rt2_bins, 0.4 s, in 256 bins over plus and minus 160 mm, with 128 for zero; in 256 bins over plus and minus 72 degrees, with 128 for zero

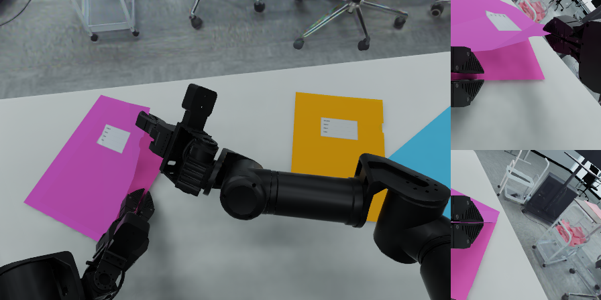R 548 154 96, 70 50 -51, 4 -74 -67, 1. L 385 177 25, 80 -14 -59, -47 -75 -47, 9. Camera 165 12 770, 39 -4 -92, -11 -99 0

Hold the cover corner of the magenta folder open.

0 128 128 128 128 128 128 255 128 128 128 128 128 128 202
